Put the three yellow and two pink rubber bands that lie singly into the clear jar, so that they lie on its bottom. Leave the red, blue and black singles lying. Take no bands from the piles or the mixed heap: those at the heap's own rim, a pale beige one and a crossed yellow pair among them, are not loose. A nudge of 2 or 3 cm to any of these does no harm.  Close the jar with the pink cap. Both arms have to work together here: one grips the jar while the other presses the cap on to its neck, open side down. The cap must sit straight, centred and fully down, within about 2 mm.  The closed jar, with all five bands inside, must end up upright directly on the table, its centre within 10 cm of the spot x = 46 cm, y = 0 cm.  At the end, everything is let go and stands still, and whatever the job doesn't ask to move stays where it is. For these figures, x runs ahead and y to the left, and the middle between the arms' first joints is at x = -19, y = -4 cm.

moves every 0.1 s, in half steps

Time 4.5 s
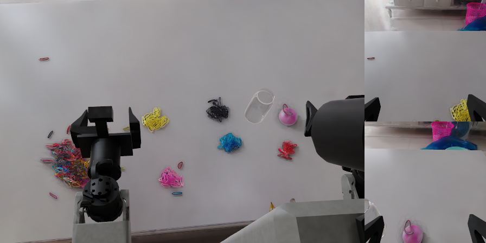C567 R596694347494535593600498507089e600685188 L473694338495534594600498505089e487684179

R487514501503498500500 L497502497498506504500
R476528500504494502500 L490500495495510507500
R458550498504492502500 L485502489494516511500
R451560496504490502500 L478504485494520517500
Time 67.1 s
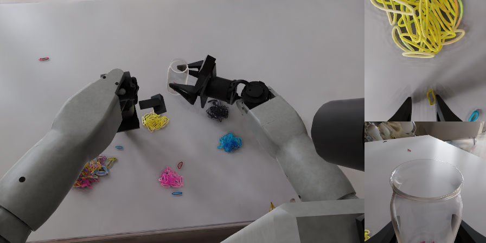C567 R509724378409518536537500593054e600691260 L478738347499600502523502403024e427672252

L506510492497500500495
L505510493497500500495
L506510495497500500495
L506510495500500500495
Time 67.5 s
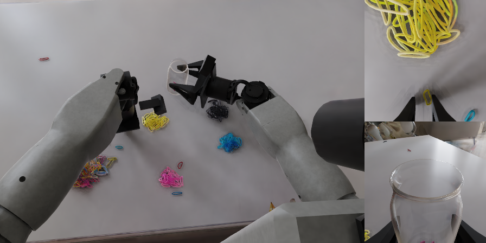C567 R509724378409518536537500593054e600691260 L479738346500600500523500403017e427672252

L504508496500500500495
L504508499500500500495
L504508499501500501495
L503508500503500500495
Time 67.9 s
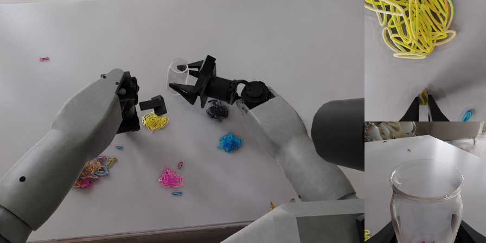C567 R509724378409518536537500593054e600691260 L479738346500600499523499403007e427672252

L503508503
L501508499
L501508499
L501508499
L501508499
L501508499
L501508499
L501508499
L501508499
L501508499
L501508499
L501508499
L501508499
L501508499
L501508499
L501508499
L501508499
L501508499
L501504499501500501512
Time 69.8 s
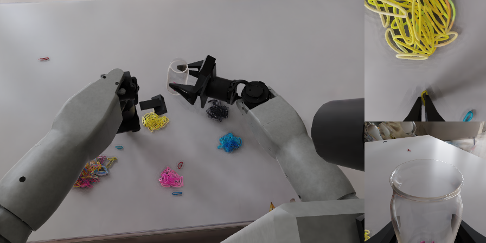C567 R509724378409518536537500593054e600691260 L479738346500600500523500403006e427672252

L501498499501500501512
L503496494499500501516
L502492493497502500510
L503494494496500498506e506506495
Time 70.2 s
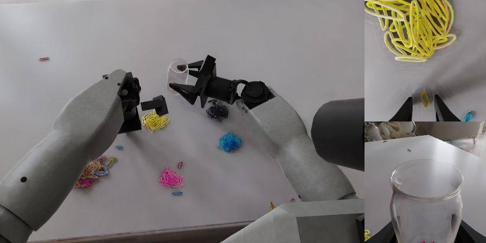C567 R509724378409518536537500593054e600691260 L480738346499600500522500403023e427672252

L500494500e506506495
hold
L504502496
L501502499
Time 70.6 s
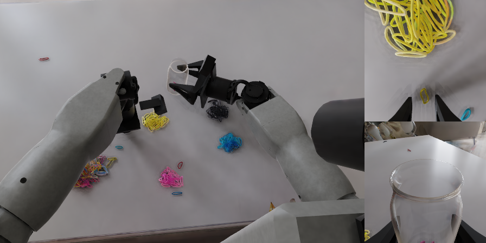C567 R509724378409518536537500593054e600691260 L479737345500600499524499403023e427673252

L500500500
hold
L501498499501496499500
L500500500500490500500
L501502499500482500500
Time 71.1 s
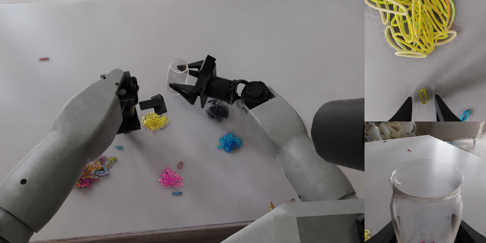C567 R509724378409518536537500593054e600691260 L479737345500600499528499404023e428674251

L504498502500474500500
L504500499500472500500e528524483
L503502500501474501500e548536473
L509506495501480499500
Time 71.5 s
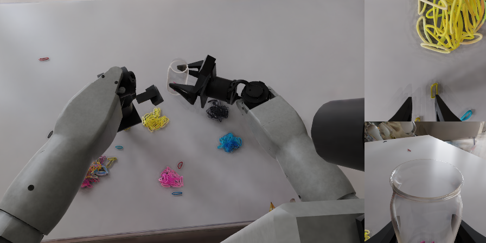C567 R509724378409518536537500593054e600691260 L477736347498600501545502411023e433677249

L518510487499488496500
L513512488497494497500
L504510496
L501508501e529516490
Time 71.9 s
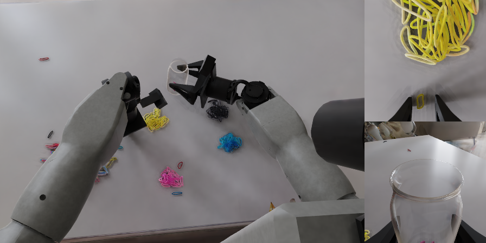C567 R509724378409518536537500593054e600691260 L480738345500600500548500412023e439681245

L500510503e535518488
L506510497499500499495
L510510491497502497495
L508508490497500497495
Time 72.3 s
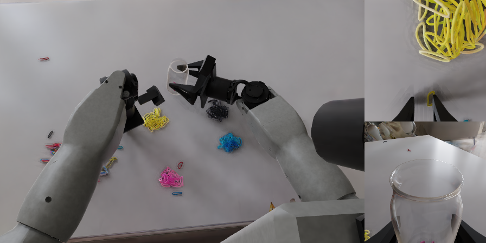C567 R509724378409518536537500593054e600691260 L479738347499600501549502413018e442683245

L509508492499500499495
L507508493499500499495
L506506495499500499495
L506506495499500499495
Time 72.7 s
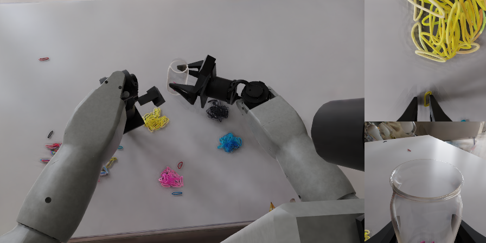C567 R509724378409518536537500593054e600691260 L479738346500600500548500413011e442683244

L504508496500500500495
L503506497
L503506500
L501508501
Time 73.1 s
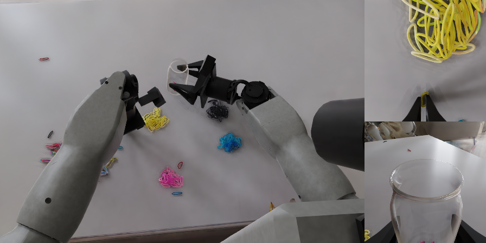C567 R509724378409518536537500593054e600691260 L480738346500600500548500412005e442683244

L500508500
L501506501
L501506501
L500508500
L500508500
L501506501
L501506501
L500506500
L500506500
L501506501
L501508501
L500506500
L500506500
L500506500
L500508500
L501502501500498500507
L500498500501498501507
L501496499500500500511
L503494497500500500508e519510494
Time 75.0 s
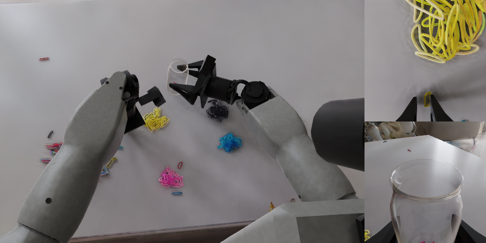C567 R509724378409518536537500593054e600691260 L479738346499600501548501412014e442683244

L502500496e527514491
L506510497
L507512496
L501510499
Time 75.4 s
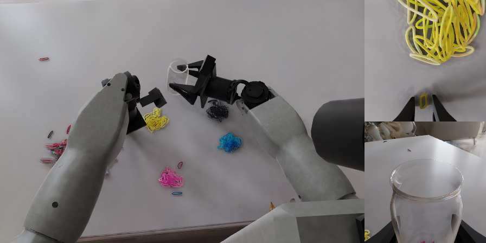C567 R509724378409518536537500593054e600691260 L480738345499600500549501413018e446685243

L500506500e520508495
L500506500e519508497
L504508496
L503506497
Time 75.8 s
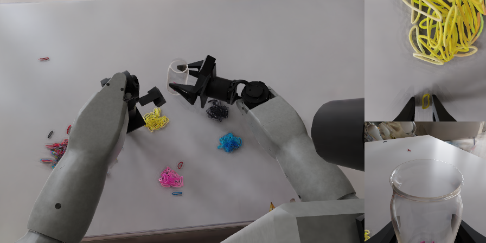C567 R509724378409518536537500593054e600691260 L480738346500600501549501413018e448686242

L500504497
L500504497
L500504497
L500504497
L501504499
L500504497
L500504497
L500504497
L500504497
L500504497499500501495
L500504497499500501495
L500504497497500500495
L502504496499500499495
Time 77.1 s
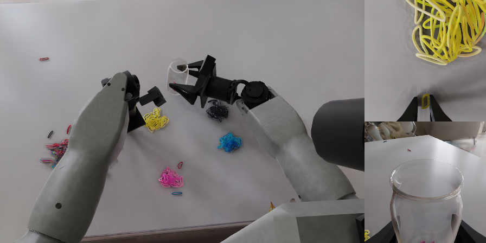C567 R509724378409518536537500593054e599691260 L479738347498600502549502413010e448686242

L502504496499500499495
L502504493
L503504492
L503504492
L503504494
L503504494
L503504494
L503502494
L503502494
L503504494
L502504496
L502502496
L502502496
L502504496
L503502494
L503502494
L502504496
L502504496
L503486494
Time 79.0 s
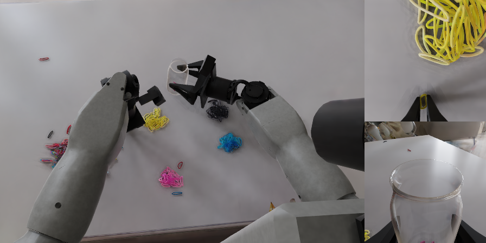C567 R509724378409518536537500593054e599691260 L480738346499600501549501413007e448686243

L503468494
L509438513503506497500
L508412539510510496500e496494528
L518396565516510494500e508494547
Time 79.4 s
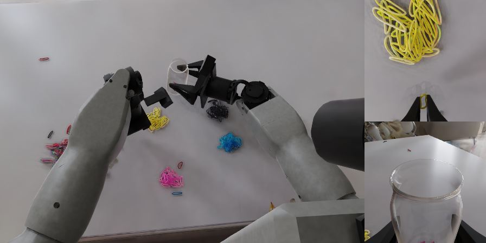C567 R509724378409518536537500593054e599691260 L484731344506600495545493411007e447685245

L534390582517510492500
L550394582515514489500
L547394579515514489500
L535402587516512491500
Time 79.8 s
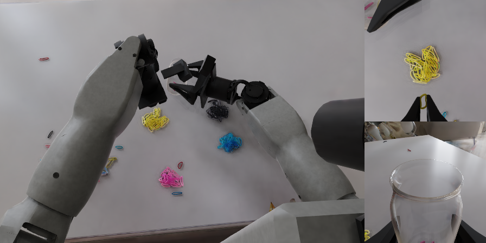C567 R509724378409518536537500593054e599691260 L497714355515599499535494406007e446681258

L539410591516512491500
L550434585515512489500
L559454574513510491500
L553466568512508492500e528484558
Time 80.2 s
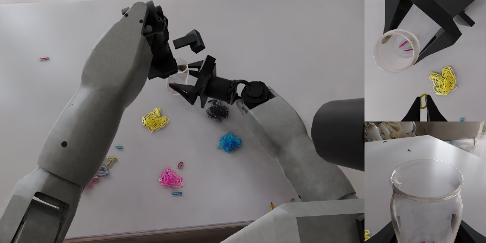C567 R509724378409518536537500593054e599691260 L506705367523597502527496404007e451678270

L548478565512508492500e521480553
L539480570513508494500
L517492560511502498500
L509506537508500500500
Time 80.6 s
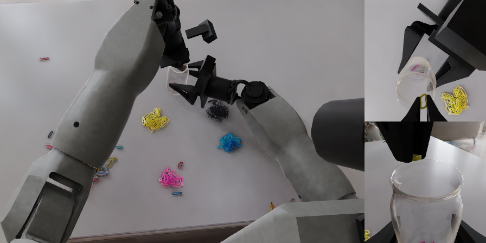C567 R509724378409518536537500593054e600691260 L513707375527596503523497403007e455676276

L505512523508500500500e497494508
L498516518507498502500e490494504
L491504517506498503506
L484500518507498505506
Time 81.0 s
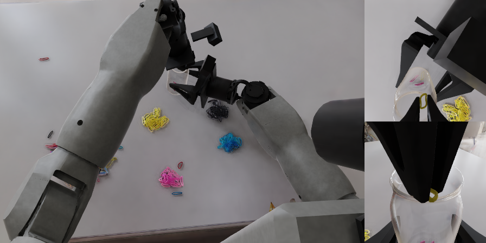C567 R509724378409518536537500593054e600691260 L516709375529596503521497402009e456676277

L487478515507498505505
L487458515506498503500
L474450507505498506500e455474513
L462448505508496506500e441470510
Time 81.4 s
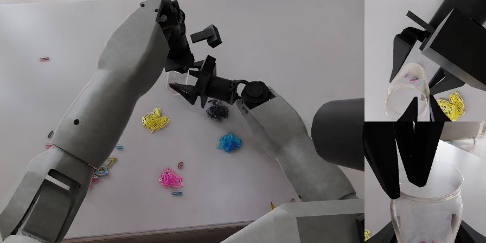C567 R509724378409518536537500593054e600691260 L515708372527596500521494402012e452675277

L436456498508496509500
L418472490508494512500
L427486482506494513500
L430500477506494513505e435478473
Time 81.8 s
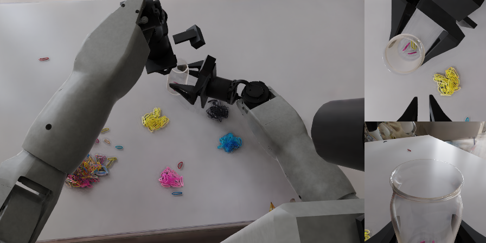C567 R509724378409518536537500593054e600691260 L503704368522597502524496403013e441671273

L433508474505494512505e433476471
L425506474504494513500
L444498494507496510500
L452504495507496510500
